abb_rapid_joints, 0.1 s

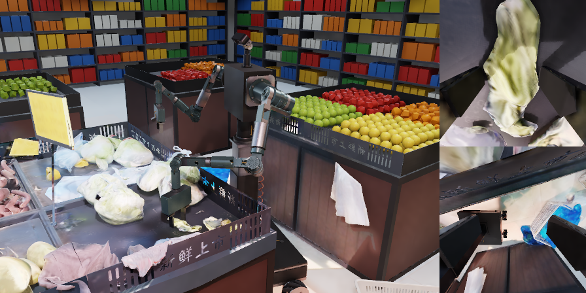R joints -70 72 100 -113 16 134 -5, 477 -426 190, 2 -3 -100, 1 -100 3, 80. L joints -115 -60 131 -84 -38 86 25, 557 456 16, 0 0 -100, -83 -56 0, 66. Torso joints 168. Base. Camera 855 1996 950, -29 -89 -34, -95 31 0
T_ROB_R: MoveAbsJ [-69.8,72.3,99.9,-112.7,16.1,133.7,-4.6], vmax, fine, tool0;
T_ROB_R: g_MoveTo 79.9;
T_ROB_L: MoveAbsJ [-114.6,-60.4,130.9,-83.7,-37.8,86.2,25.3], vmax, fine, tool0;
T_ROB_L: g_MoveTo 66.3;
Set_torso [168.0];
Set_base [0.0,0.0,0.0];

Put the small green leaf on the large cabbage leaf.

T_ROB_L: MoveAbsJ [-114.7,-58.8,129.9,-87.8,-38.8,88.9,23.1], vmax, fine, tool0;
T_ROB_L: g_MoveTo 63.5;
